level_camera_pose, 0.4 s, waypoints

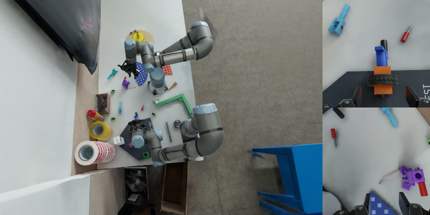R -231 1274 604, -8 94 -33, -91 7 41, 45. L -185 1335 220, -14 87 47, 96 0 28, 66. Camera 1429, 0 96 26, 100 0 0
R442819401492594467409507541045 L454834305486587547596500528066

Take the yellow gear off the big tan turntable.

R441818410490596473411504546045
